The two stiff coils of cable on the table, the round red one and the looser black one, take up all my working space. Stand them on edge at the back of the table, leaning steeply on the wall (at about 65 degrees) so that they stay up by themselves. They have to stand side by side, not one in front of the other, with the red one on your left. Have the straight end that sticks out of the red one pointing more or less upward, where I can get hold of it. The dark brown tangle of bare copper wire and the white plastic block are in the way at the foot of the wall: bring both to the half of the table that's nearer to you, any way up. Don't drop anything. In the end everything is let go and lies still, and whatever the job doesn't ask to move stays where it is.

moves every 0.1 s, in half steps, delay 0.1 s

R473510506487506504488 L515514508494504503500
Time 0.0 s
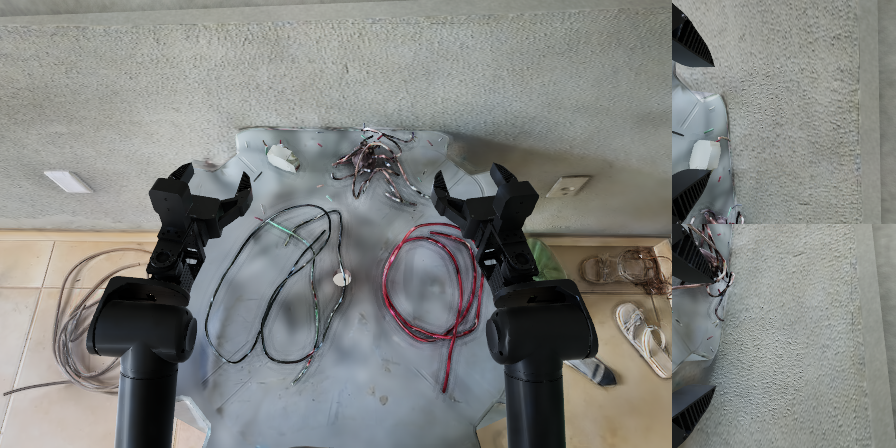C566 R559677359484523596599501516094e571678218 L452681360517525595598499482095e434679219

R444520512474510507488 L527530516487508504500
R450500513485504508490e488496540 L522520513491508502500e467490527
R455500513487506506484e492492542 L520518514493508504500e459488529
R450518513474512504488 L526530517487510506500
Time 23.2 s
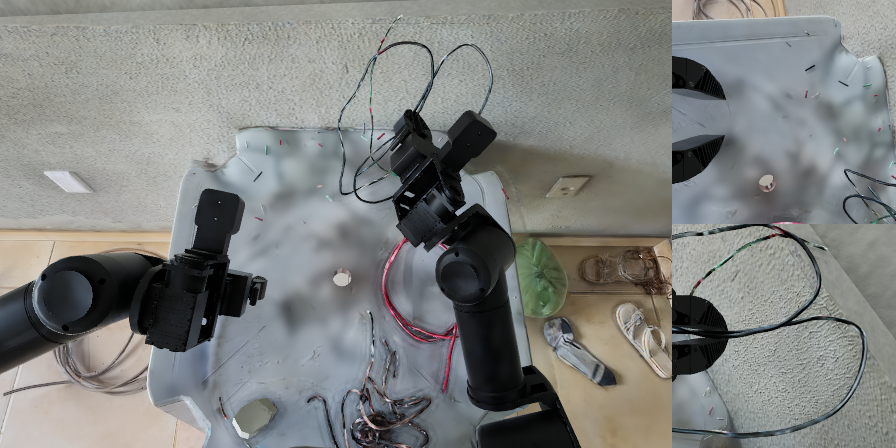C566 R535665374499534594584551483007e564672242 L467677302508593536597500478037e386627250

R522532504503512503493 L522502507e510480526
R511520501501508501493 L514500504501502501500e500468518
R503514506 L498498504
R499512511e534488517
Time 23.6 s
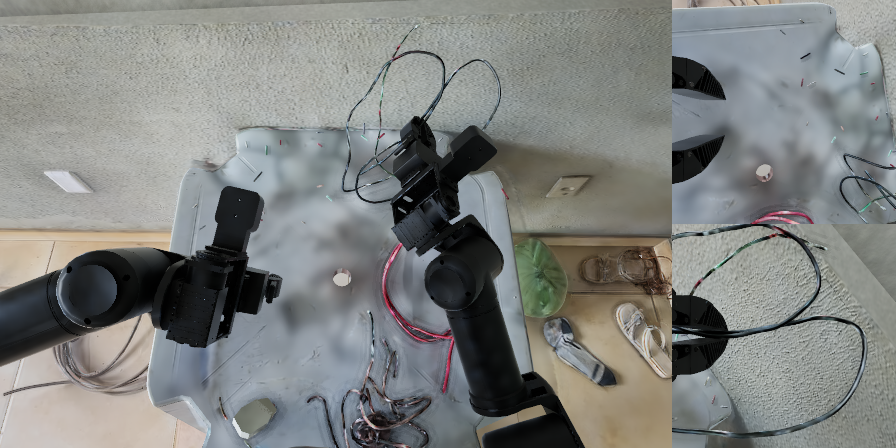C566 R538671375506532594581554477007e567672241 L472677303509593537597501475037e388625254

R501512513e544486522
R504510513 Le493472504
R498510510 Le493466504
R501510510e522488515 L496498501
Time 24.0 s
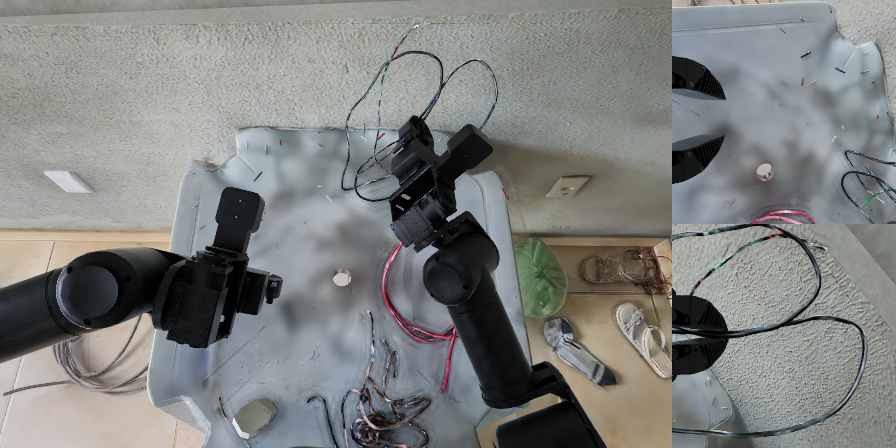C566 R539673377506532594581554477007e571670244 L472677303508593537597501475037e388623255

R501508510e529486517
R503504506
Le497480503
Le497482503
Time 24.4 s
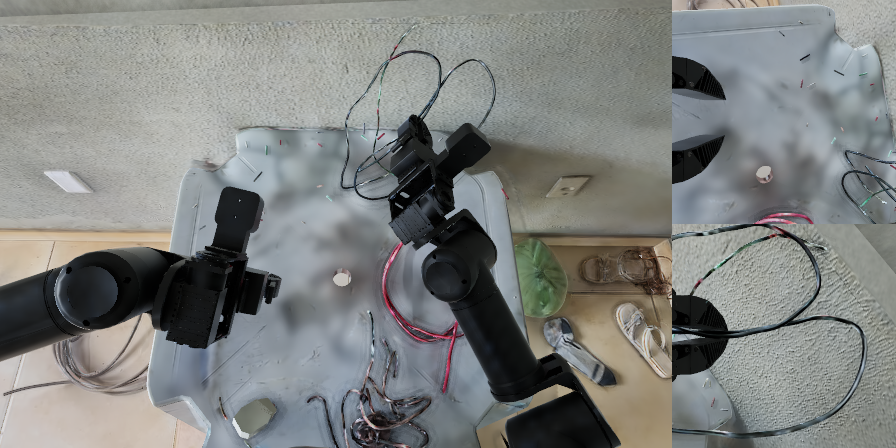C566 R538674378505532594581554477007e574669246 L472677303509593537597501475037e388622255

hold
hold
hold
hold
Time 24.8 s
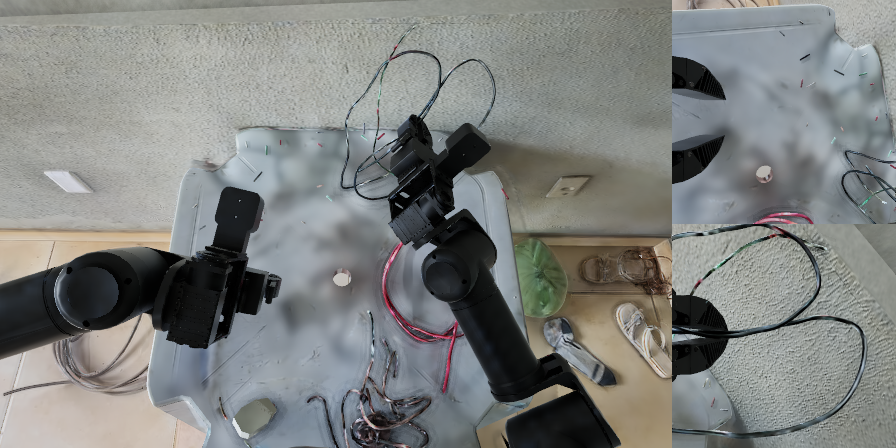C566 R538674378506532595581554477007e574669246 L472677303508593537597501475037e387620255

hold
hold
hold
R501506504
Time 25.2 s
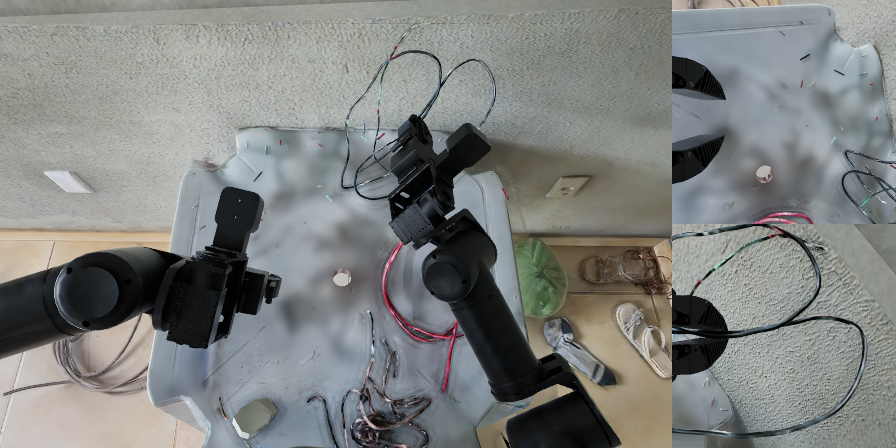C566 R538674378506532595581554477007e574669246 L472677303508593537597501476037e387620255

R501512510499498501493
R500508508499498501529
R500500503501500501529e511494506 Le499490501
R500500500501500501524e511496503 Le499490501
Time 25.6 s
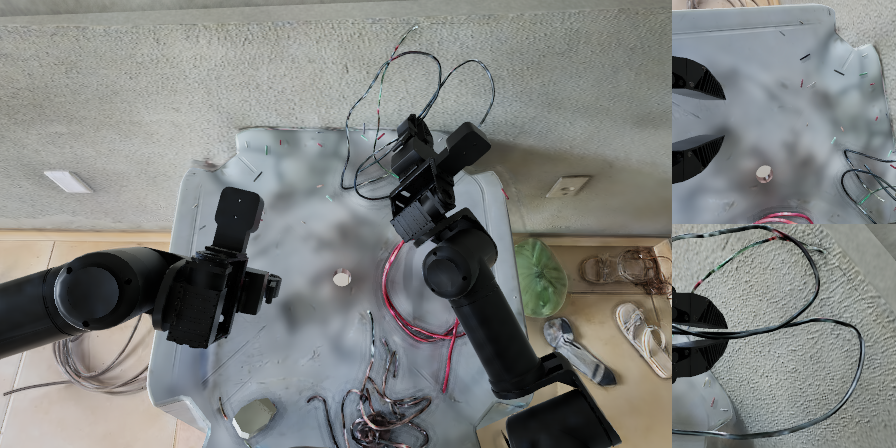C566 R539675380505532594581554477018e574668247 L472677303509593537597501476037e387620255

R499504499499498499510
hold
hold
hold
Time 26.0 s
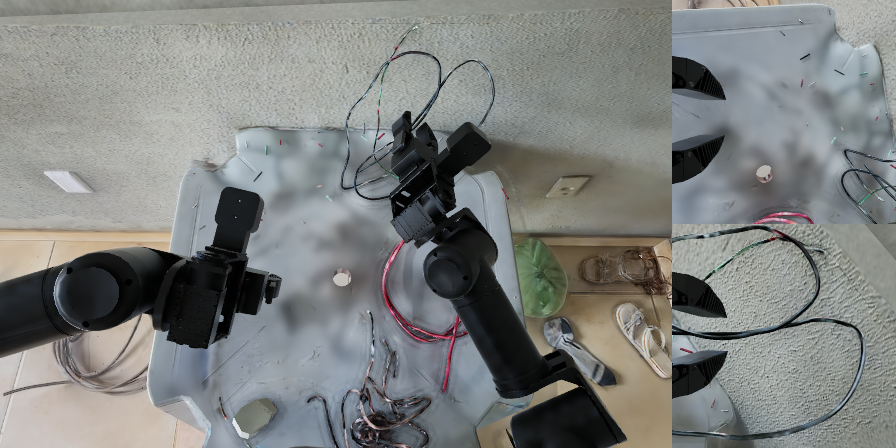C566 R538676380504533594581554478035e576668247 L472677303508593537597501476037e388619256

hold
R499490472 L527506506
R497480443 L555512510500502500500
R497488457 L545510505
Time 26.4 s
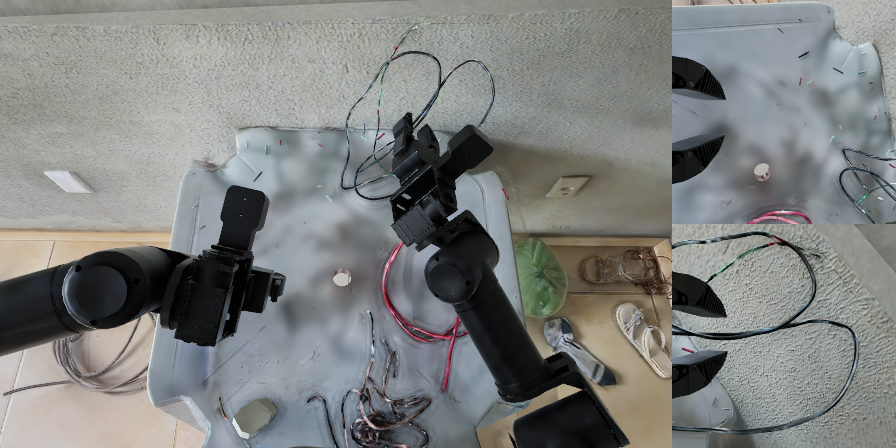C566 R539674376505532594581554477035e577668245 L475678304508593537597501476037e389619258

R509488462502496496500 L544510507499504499500e532492536
R524484452500492492500e561494472 L557514513e544488546
R528482448502492490500e568490468 L566512514501504501500
R533482459502488485500 L567514512501506501500
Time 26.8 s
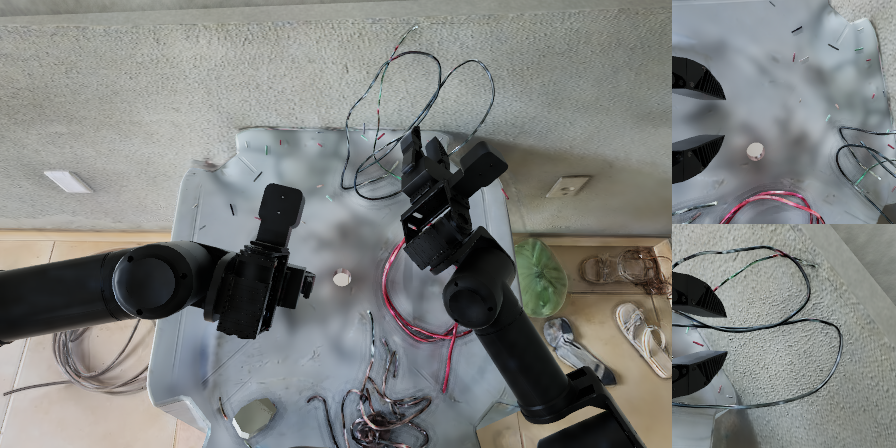C566 R542670367503531595584551481035e586669239 L486680305510593536596500473037e398620266

R537488467502482482500 L569514514
R550482474505484482500 L566516514499504501500e560486543
R548486473504486480500 L567516512e561478542
R547486471504484480500 L566514516501504501500
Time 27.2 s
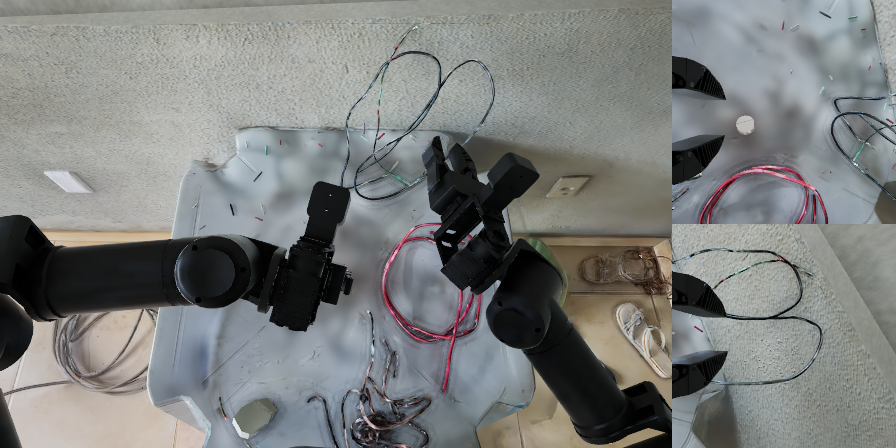C566 R551666360495529596592539493035e603662232 L502683308511593536596500470037e412620276

R545486473502484482500 L564516512
R548486473502486482500 L562524512501504501500
R548484473504484480500 L563534513e562490525
R548488473504484480500 L559536512500504500500e560486522
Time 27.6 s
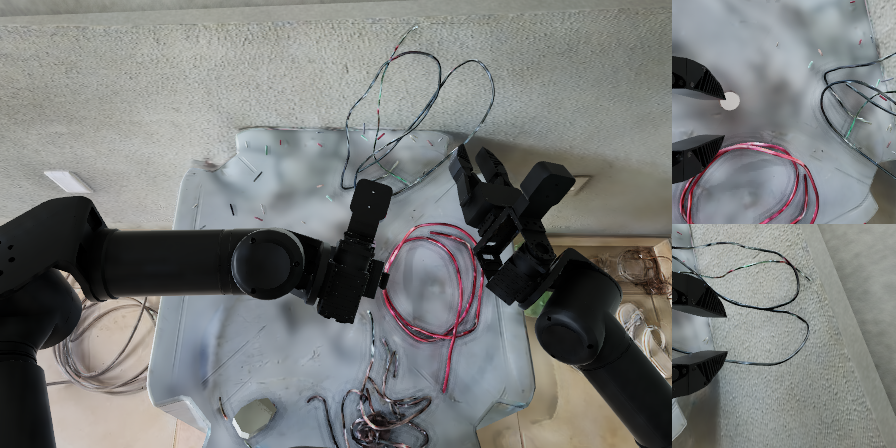C566 R561662354487527595596526506035e616652225 L516688311512593536595500468037e424620281

R548488473504486480500e549448462 L545542514
R547488474502486482500e542446463 L536550513501504501500
R541490477502488485500 L531552507
R531494483501492489500 L522538504
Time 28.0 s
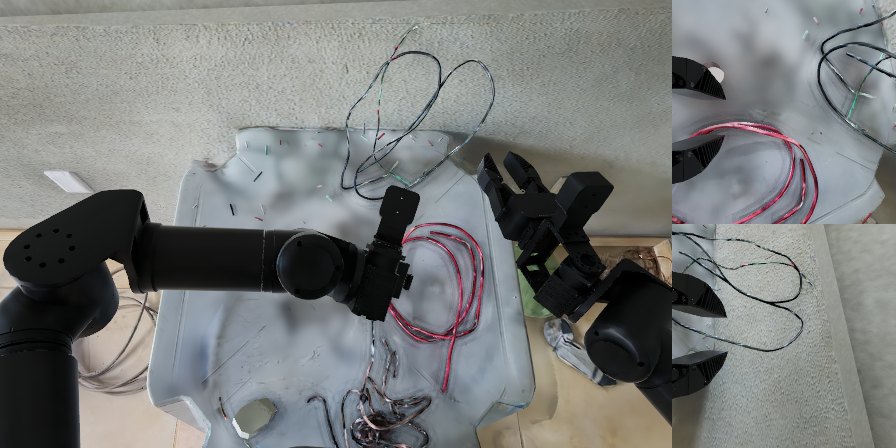C566 R569660350481526595598515516035e625642219 L523696313512592536594501466037e432621284

R525496486501492489500 L511518501
R525494486502492490500 L503506500
R523496487500492492500
R518498490499494493500 Le503488503
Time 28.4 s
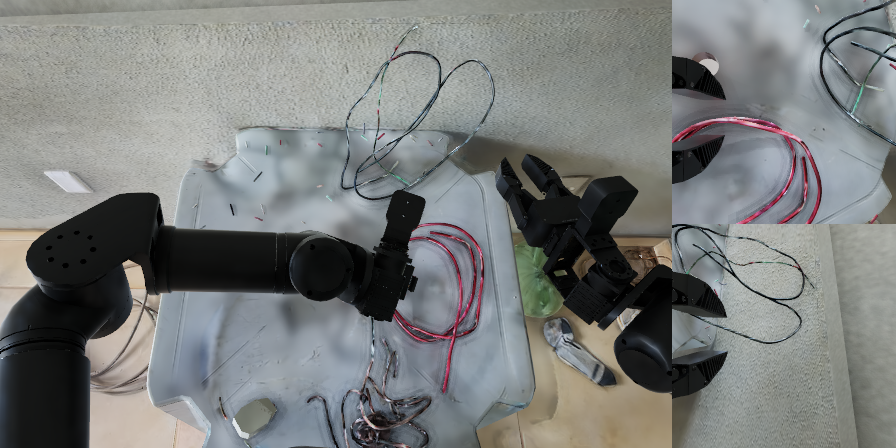C566 R574658347477526594597507522035e630633215 L525699314512593536594501465037e435622284

R516496491500496494500 Le503486503
R513498491502496496500
R512500492500496494500
R512500492500496494500
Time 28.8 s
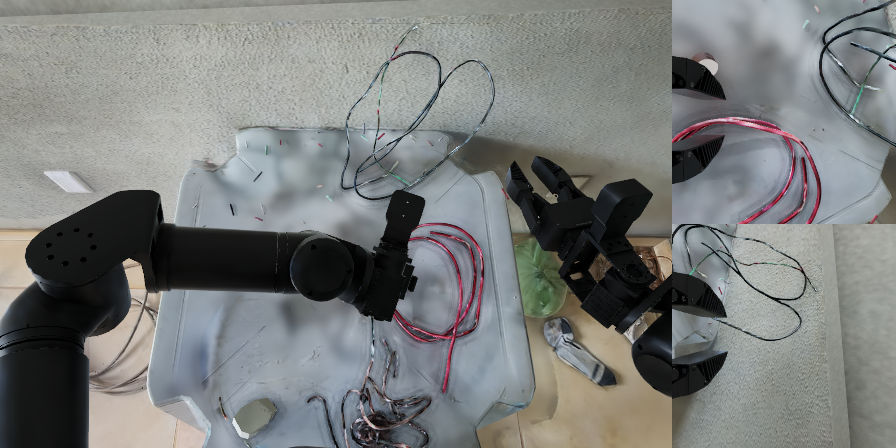C566 R577657345475527593597503525035e633627214 L525699314512592536594501465037e436621284

R513498494500496494500
R507502496
R504502499
hold
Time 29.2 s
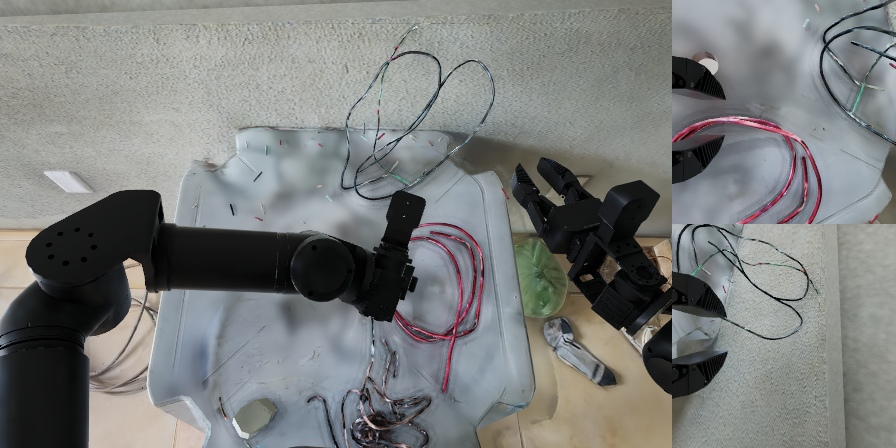C566 R579657344474527593596500527035e634623213 L525699314512593536594501465037e436621284

hold
hold
hold
L504506502507500510500
L508514503515500519500
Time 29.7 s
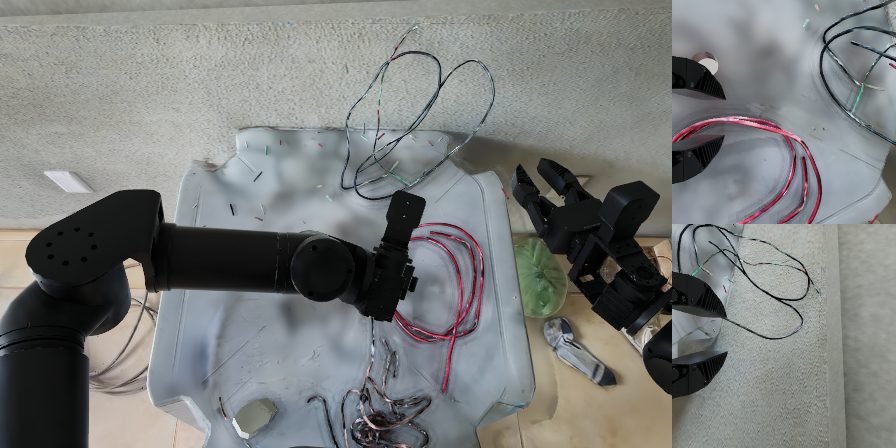C566 R579657344474527593596500527035e634623213 L525700314509592538594505466037e438621284

L511530509512500516500
L505544517508498512500
L499548523504498507500
L499546520
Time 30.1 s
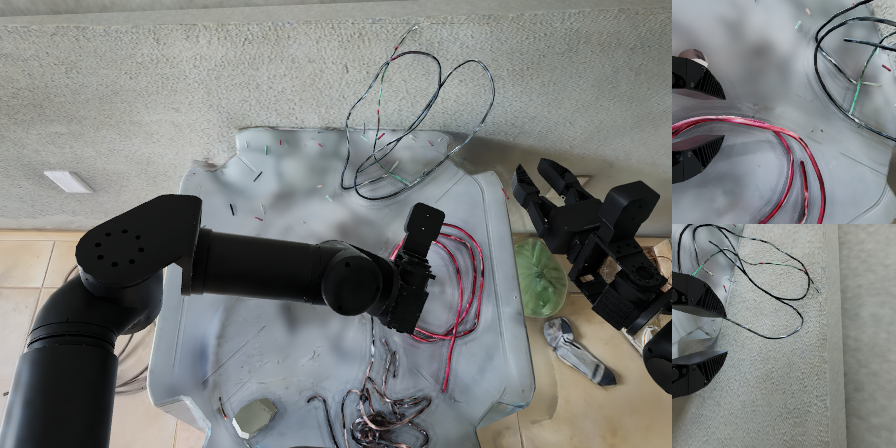C566 R579657344474527593596500527035e634623213 L528707316502590544593515466037e445623284

L495532515500498500463
L495518507500500500463
L500508503500500500474
L497502503501500501493
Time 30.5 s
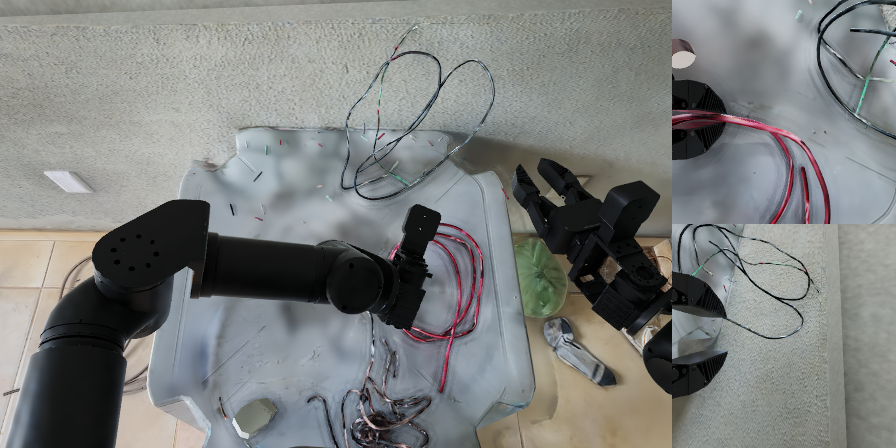C566 R579657344474527593596500527035e634623213 L527711319502590544593515466007e447625284

L497502500499500501494
L497502500499500501494
L497470500
L497438500
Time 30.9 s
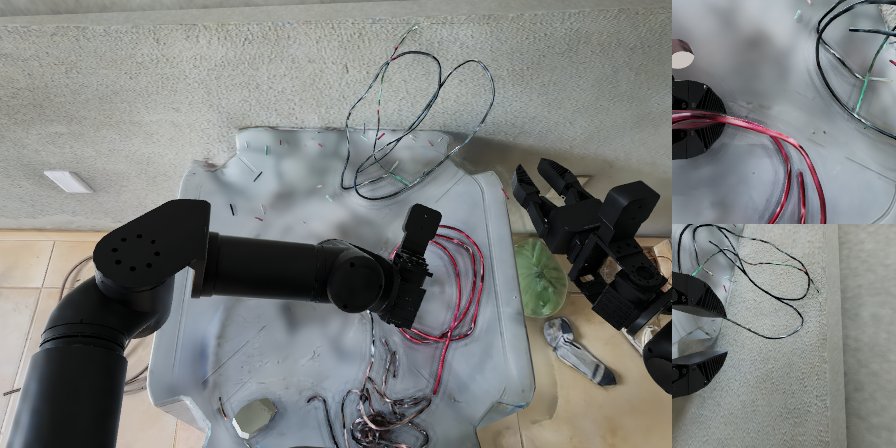C566 R579657344474527593596500527035e634623213 L527710318501590543593515466007e447623284

L498412534507516499494
L495406563513532499494
L484410576514534501494e467440508
L480418571514534504494e467448502
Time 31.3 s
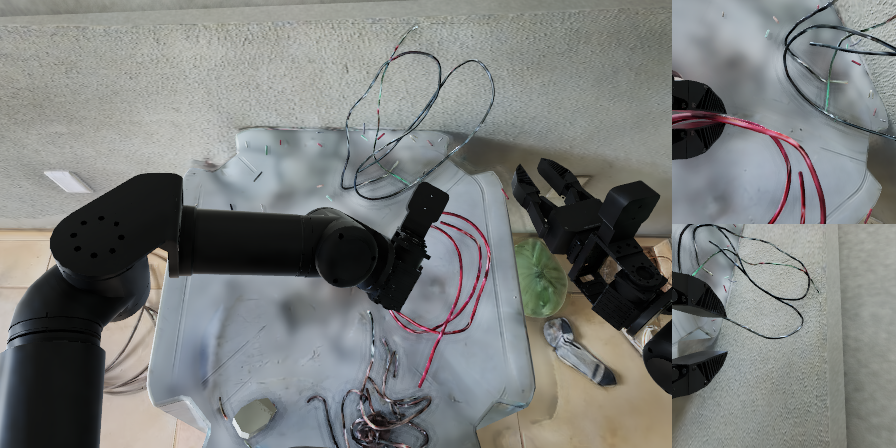C566 R579657344474527593596500527035e634623213 L526695325508588546586518452007e443614286

L486452542507518502494
L496478517
L501496501
hold
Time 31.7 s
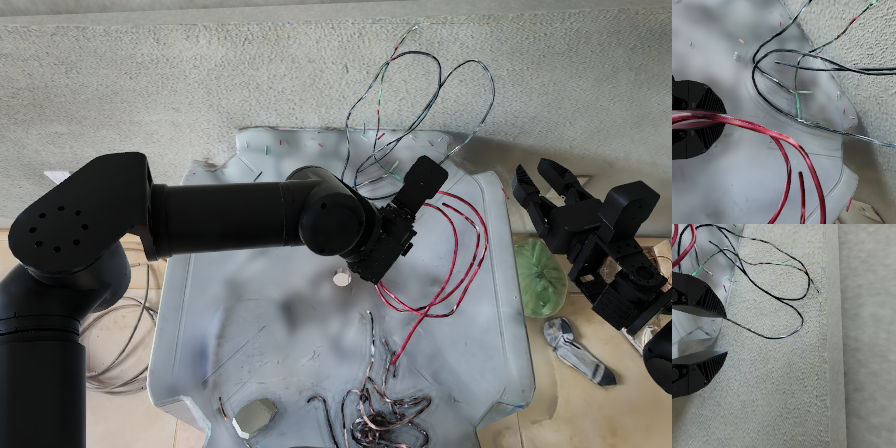C566 R579657344474527593596500527035e634623213 L524687332512586549580521444007e439608286

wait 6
L487478522505516503494
L475458541510530505494
L463450555515532508494
L460458549514534509494
L460468539511534512494
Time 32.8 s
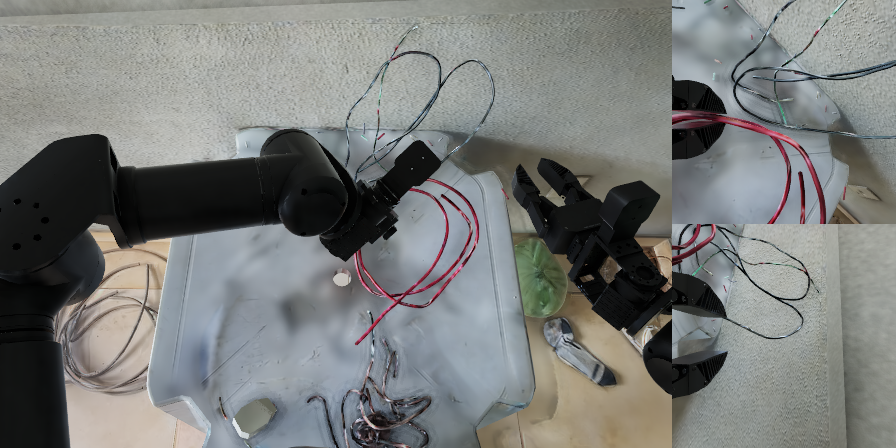C566 R579657344474527593596500527035e634623213 L519680339520584551565528429007e435601286

L458474537512532513494
L460480530512532513494e468482491
L457484527511532515494e467486490
L462488523511532515494
